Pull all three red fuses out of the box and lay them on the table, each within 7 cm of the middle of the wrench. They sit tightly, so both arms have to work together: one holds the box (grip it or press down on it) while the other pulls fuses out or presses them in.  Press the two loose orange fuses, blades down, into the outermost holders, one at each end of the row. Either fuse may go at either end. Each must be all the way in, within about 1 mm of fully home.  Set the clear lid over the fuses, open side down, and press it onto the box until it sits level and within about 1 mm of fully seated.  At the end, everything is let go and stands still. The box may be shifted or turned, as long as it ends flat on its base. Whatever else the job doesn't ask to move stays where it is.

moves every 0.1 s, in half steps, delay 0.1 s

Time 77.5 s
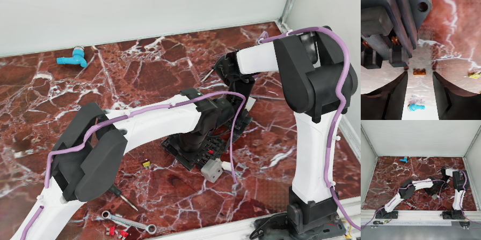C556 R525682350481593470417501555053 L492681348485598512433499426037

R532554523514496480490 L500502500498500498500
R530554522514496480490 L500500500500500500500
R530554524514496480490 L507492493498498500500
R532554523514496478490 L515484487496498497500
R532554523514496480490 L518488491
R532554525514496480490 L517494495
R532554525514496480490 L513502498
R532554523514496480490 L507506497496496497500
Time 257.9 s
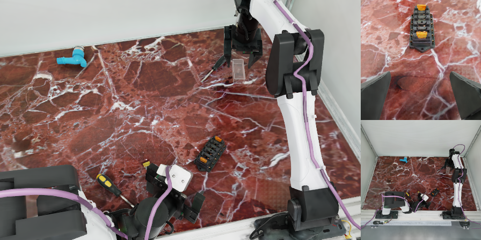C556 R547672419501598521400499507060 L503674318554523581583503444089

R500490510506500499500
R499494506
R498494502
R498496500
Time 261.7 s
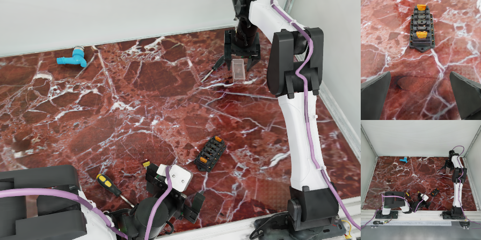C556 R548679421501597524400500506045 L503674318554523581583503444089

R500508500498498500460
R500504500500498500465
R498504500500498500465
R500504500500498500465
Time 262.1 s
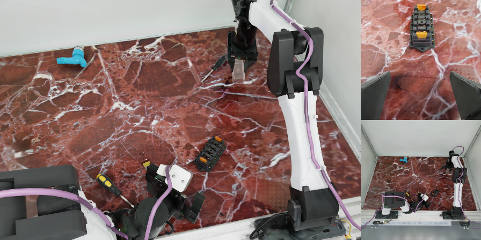C556 R548679421501597524400500506036 L503674318554523581583503444089

hold
hold
hold
hold
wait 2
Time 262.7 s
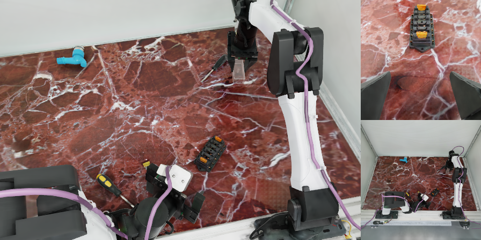C556 R548679421501597524400500505036 L503674318554523581583503444089

hold
hold
R501470486492502498490
R503436472486502497490
R497394475494508499490
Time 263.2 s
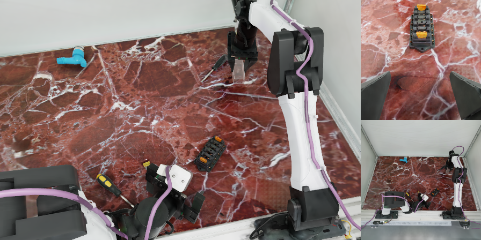C556 R548678420501597524400500505036 L503674318554523581583503444089

R489372482506516501490
R479408449506524501490
R470430423506532503490
R466436424512532502490
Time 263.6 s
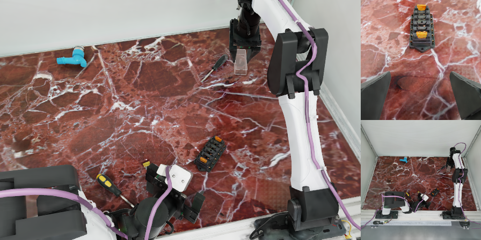C556 R547667416502597522400500509036 L503674318554523581583503444089

R463436442520532504490
R468452455520532504490
R477474440510534502490
R483482452506530501490
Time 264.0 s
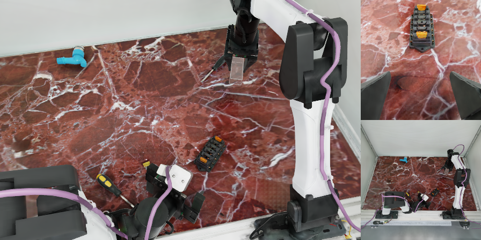C556 R541661400504597523402499521036 L503674318554523581583503444089

R480480447506528499490
R479474443508528500490
R478474426506530499490
R481470443508528500490
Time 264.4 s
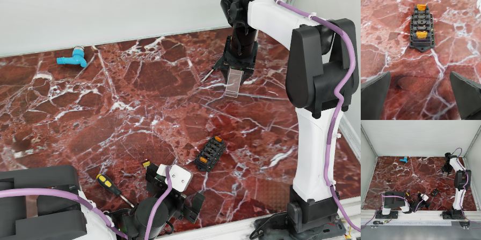C556 R538662389507598521404501529036 L503674318554523581583503444089

R480472445508528500490
R481478441508530500490
R481484423504532499490
R484482438504528499490
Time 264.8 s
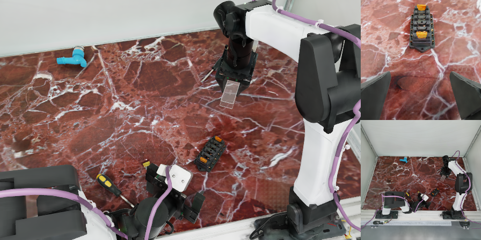C556 R534661377509597520407501537036 L503674318554523581583503444089

R483478440506530499490
R484480436504532499490
R483486419503532496490
R485484432503528496490
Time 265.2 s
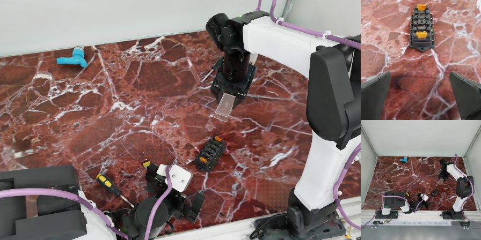C556 R530659367510597521411500545036 L503674318554523581583503444089

R485484432503528496490
R488486428503530496490
R485490420501530496490
R490488435501526496490
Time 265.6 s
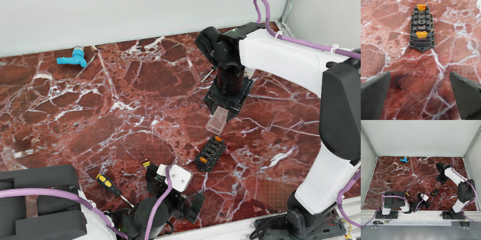C556 R526659357511597521414498551036 L503674318554523581583503444089

R492496449503522496490
R496508460503518494490
R495516462503514494490
R495510475503512496490
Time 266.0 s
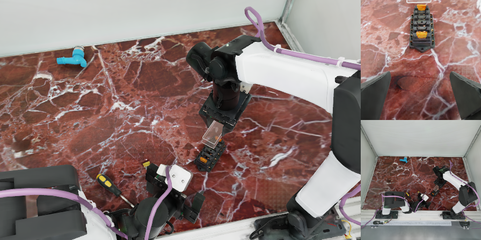C556 R523660348512597520416499555036 L503674318554523581583503444089

R496508489505510497490
R500508500505510497490
R502510500505506497490
R502510500505506497490
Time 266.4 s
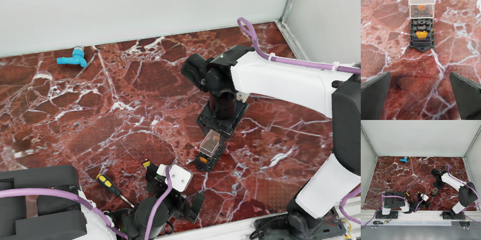C556 R521663345512597520417499555036 L503674318554523581583503444089

R502510500503504496490
R504508499503504494490
R507508495502504492490
R509506494500506492490
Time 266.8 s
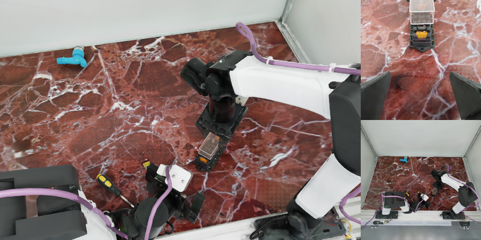C556 R521665344512597520416499555036 L503674318554523581583503444089

R509504498500506492490
R510500502501506494490
R510500502501506494490
R510500502501506494490
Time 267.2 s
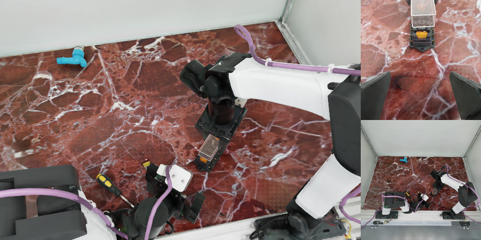C556 R521666344512597520416499554036 L503674318554523581583503444089

R510498500501506494490
R508498502501506494490
R506498501501506494490
R504498499
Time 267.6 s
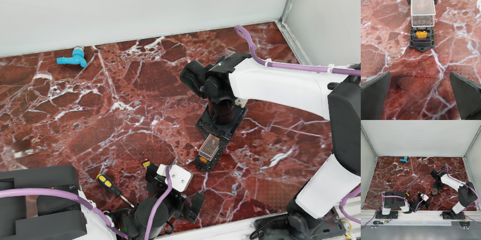C556 R522666344514597521417499556036 L503674318554523581583503444089

hold
hold
hold
R495498503
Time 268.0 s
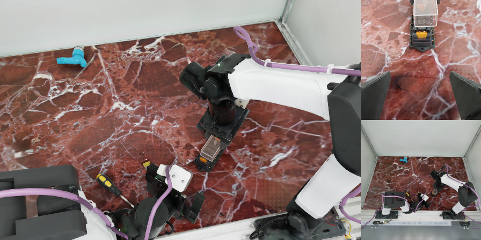C556 R522666343516597521418501557036 L503674318554523581583503444089

R495498505
R497498504
hold
hold
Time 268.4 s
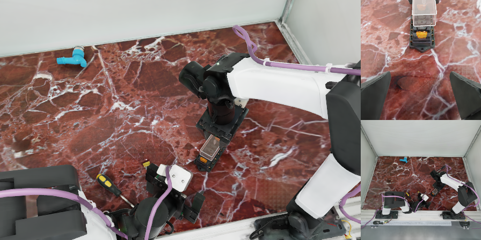C556 R522665344516597521418501557036 L503674318554523581583503444089

hold
R494506501
R491510502502500502490
R489512502
R488514500
R488518498
R493520496
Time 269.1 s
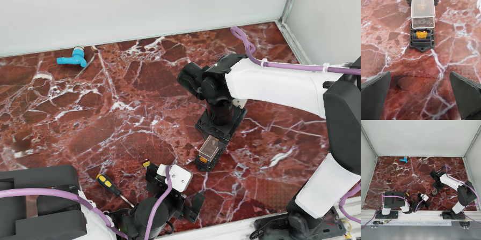C556 R521666344516597521418501557036 L503674318554523581583503444089

R497520495
R502522492498500500490
R504520489
R506520489
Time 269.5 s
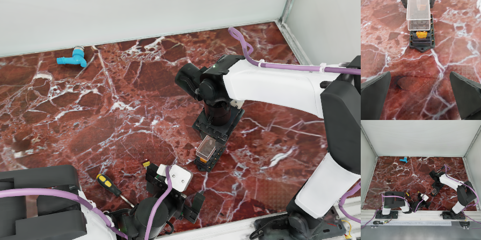C556 R519667344514597522418499557036 L503674318554523581583503444089

R506518489
R506518489
R506518489
R506516489
R506514491
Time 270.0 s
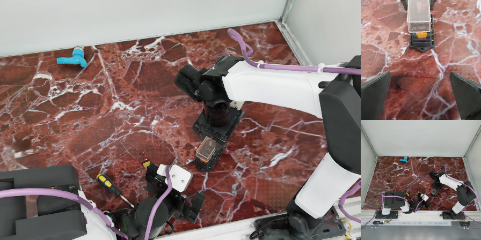C556 R520668343515597521417501556036 L503674318554523581583503444089

R503508494
hold
hold
hold
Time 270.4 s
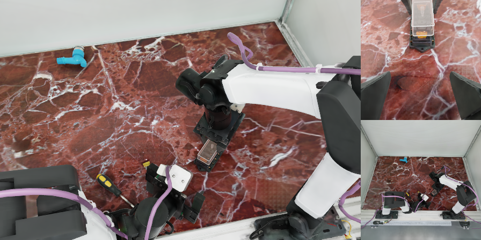C556 R520669343515597521417501556036 L503674318554523581583503444089

hold
R498504502
R495510503
R495510503
R498510500
R500508498
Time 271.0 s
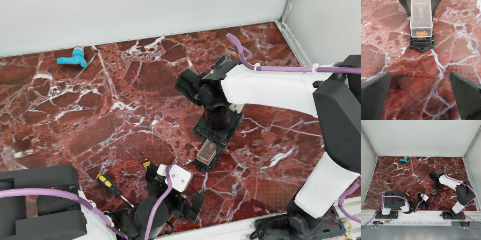C556 R520670343515597521418501557036 L503674318554523581583503444089

R500506498
hold
hold
hold
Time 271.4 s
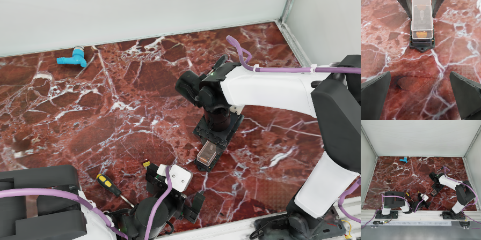C556 R520671343516597521418501557036 L503674318554523581583503444089

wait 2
R498500500
R496504501
R496506501
R496510501
R498510500
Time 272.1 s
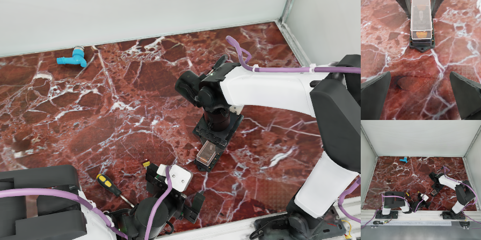C556 R520672343515597521418501557036 L503674318554523581583503444089

R500512498
R503514494498500500490
R506518491494500497490
R511522488493500495490
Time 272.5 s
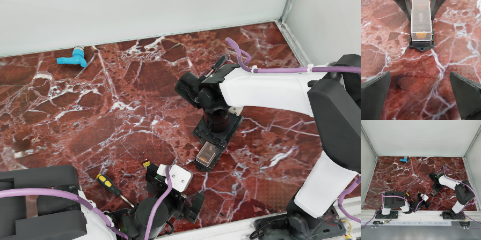C556 R520673343515597521418501557036 L503674318554523581583503444089

R513526484491500492490
R513524484491500492490
R516522483491500492490
R518526481489500492490
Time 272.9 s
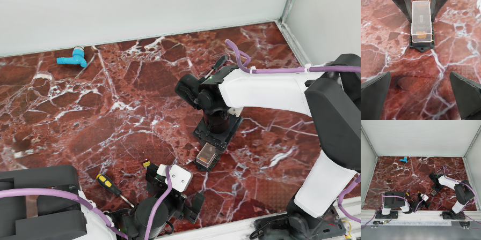C556 R520674343516597520418501557036 L503674318554523581583503444089

R518528479490500490490
R523532476488500489490
R526536472486500487490
R526536472486500487490
R526536472486500487490
R526536472486500487490
R526536472486500487490
R526536472486500487490
R526536472486500487490
R526536472486500487490
R526536472486500487490
R526536472486500487490
R513518486493500493534
R500500500500500500534
R500500500500500500532
R495490505
R500476500500500500500
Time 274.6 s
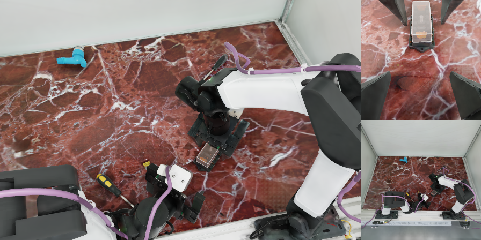C556 R521675342517597519418504557069 L503674318554523581583503444089

R507462493496500497500
R511434496
R508406502498498500500
R505390517
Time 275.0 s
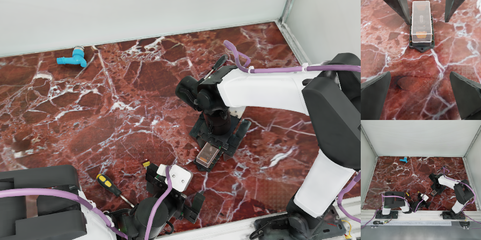C556 R522671341519597517418507556069 L503674318554523581583503444089

R506388522505496505500
R508412522505498505500
R511434516503498505500
R508456510
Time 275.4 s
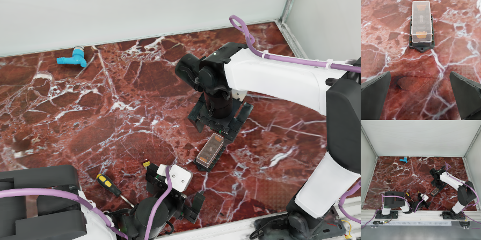C556 R521660345517597519418503557069 L503674318554523581583503444089

R505466507
R503472505
R501472504503498505500
R499472506503498505500
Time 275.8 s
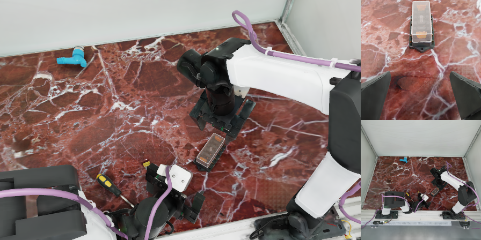C556 R522659345517597519418504557069 L503674318554523581583503444089

R499472506503498505500
R499474506503498505500
R499482504
R502492500
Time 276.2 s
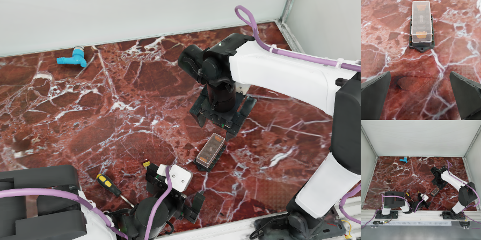C556 R522655346515597520418501557069 L503674318554523581583503444089

hold
hold
hold
hold
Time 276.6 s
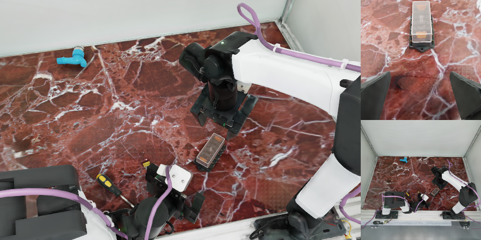C556 R522655346515597520417501556069 L503674318554523581583503444089

hold
hold
hold
hold
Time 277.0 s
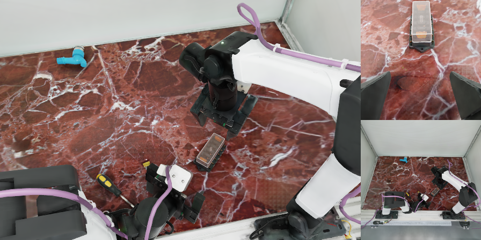C556 R522655346515597520417501556069 L503674318554523581583503444089

hold
hold
hold
hold
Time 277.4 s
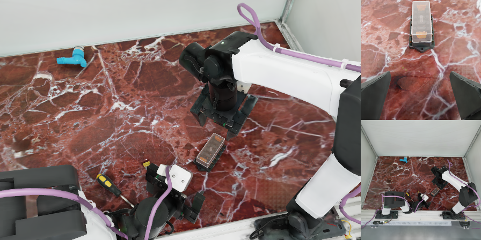C556 R522655346515597520417501556069 L503674318554523581583503444089

hold
hold
hold
hold
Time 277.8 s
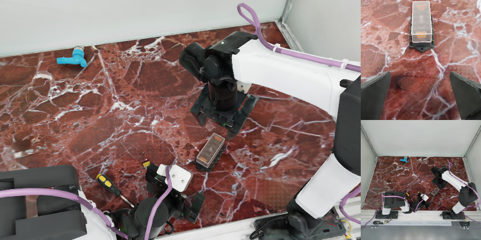C556 R522655346515597520417501556069 L503674318554523581583503444089

done
